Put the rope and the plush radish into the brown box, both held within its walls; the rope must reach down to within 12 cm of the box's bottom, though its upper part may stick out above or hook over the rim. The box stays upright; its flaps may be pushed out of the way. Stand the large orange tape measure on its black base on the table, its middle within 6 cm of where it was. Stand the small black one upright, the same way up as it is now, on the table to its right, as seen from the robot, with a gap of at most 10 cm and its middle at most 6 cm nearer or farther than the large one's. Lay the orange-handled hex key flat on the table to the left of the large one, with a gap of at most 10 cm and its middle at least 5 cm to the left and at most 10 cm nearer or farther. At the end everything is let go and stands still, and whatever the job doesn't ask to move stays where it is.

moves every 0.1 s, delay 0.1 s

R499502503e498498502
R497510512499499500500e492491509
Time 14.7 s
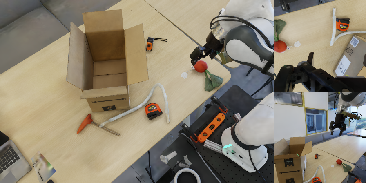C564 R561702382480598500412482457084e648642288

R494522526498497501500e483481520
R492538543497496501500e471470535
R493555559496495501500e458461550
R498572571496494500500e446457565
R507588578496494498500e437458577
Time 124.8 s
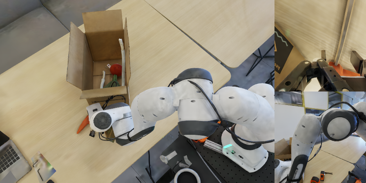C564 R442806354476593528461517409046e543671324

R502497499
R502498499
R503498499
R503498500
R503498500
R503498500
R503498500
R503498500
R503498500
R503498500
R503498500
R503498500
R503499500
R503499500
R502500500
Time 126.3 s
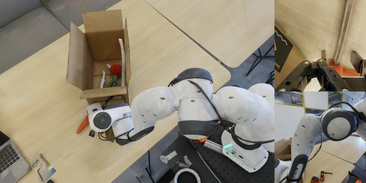C564 R442805354476593528461517409046e543671325

hold
hold
hold
hold
R500500500501500500460
R499500500501500500460
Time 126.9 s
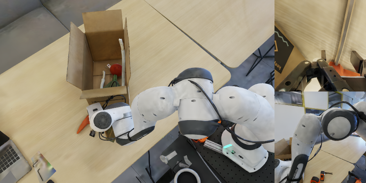C564 R442805354476593528461517410043e544670324

R499500500501500500460
R499500501501500500467
R499499502501500501477
R499499502500500501486
R499500502500500501491
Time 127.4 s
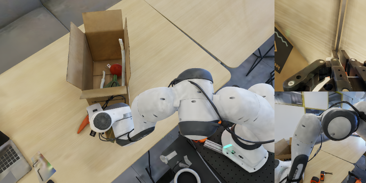C564 R443805354477593528461518409009e544670324

R499500501500500501491
R499500500500500501491
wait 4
R499490499500502501491
R500480499499503500491
R506471495499508500491
R513466492499512498491
R527465486499518497491
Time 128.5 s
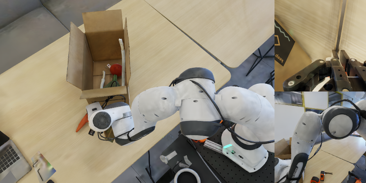C564 R442801354476593529458517411009e545668323

R536466481498521496491
R546470481498524496491
R552475483499525496491
R544482489499520497491
R547487494499521498491
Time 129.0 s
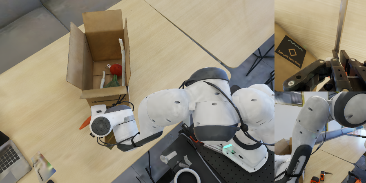C564 R454790348486593534436517425009e553657316

R549492498499522498491
R542494500499519498491
R544498501499520499491
R547501502499522499491
R539501502499518499491
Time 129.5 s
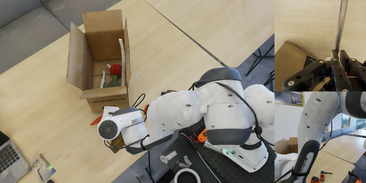C564 R468790348494593536420517442009e558652313

R540506502499520499491
R539510503500522499491
R530508502500518499491
R525513501500517499491
R519516501500516499491
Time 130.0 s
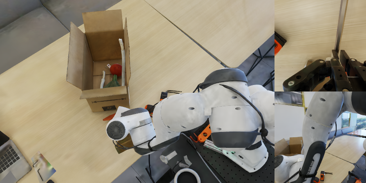C564 R481794349502593536409516461009e560650311

R516519501500515499491
R511517502501512499491
R506518501501509499491
R501517500501506499491
R499516500501505499491
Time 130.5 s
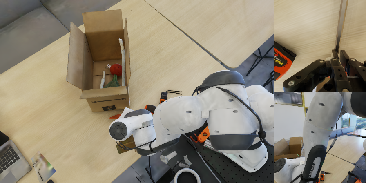C564 R486799349506593536405517474009e559652310

R496515499501504499491
R494513499501503500491
R492513498
R491513498
R490514498
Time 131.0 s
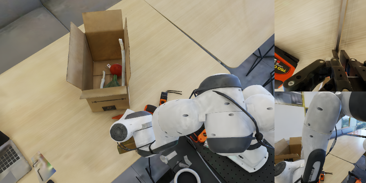C564 R488802350508593536404518477009e557654309

R490512498
R490510497
R490508497
R490507497
R490507497
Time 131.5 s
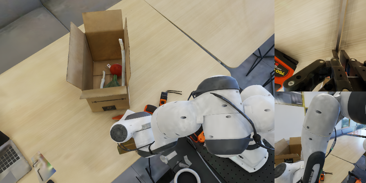C564 R487803350508593537404518477009e556655308

R491506497
R494506498
R497504499
hold
hold
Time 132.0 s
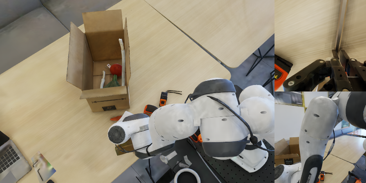C564 R485805349508593537404517477009e555657307

hold
R502500501
R502500501
R502500501
R502500500
R502500500
R502500500
R503499500500500499537
R503499500500500499537
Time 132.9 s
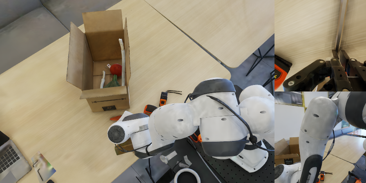C564 R485805349508593537404517478009e555657308

R503499500500500499536
R502498500500500499527
R502490499500500499518
R502481498500500499509
R502469497
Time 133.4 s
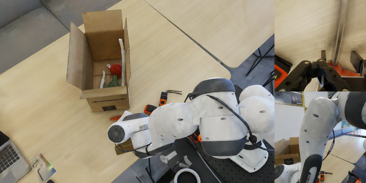C564 R485805349508593536404517478046e556656308

R502458497
R503447496
R506440497
R511432497
R515427497
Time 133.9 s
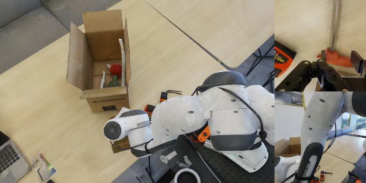C564 R483790348509593536404517479046e563648310

R519424497
R522424497
R524427497
R526431498
R526437498
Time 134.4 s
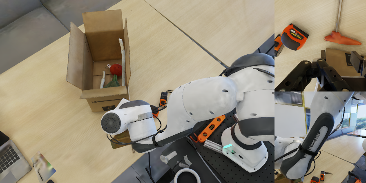C564 R486764347509593536404518478046e578636316

R526441498
R526446499
R526450499
R521466499
R516480499
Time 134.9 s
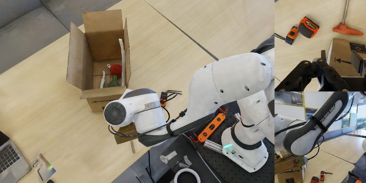C564 R492745346509593535404518477046e591629323

R512493500
R509499501
R507501501
R506500501
R505499501
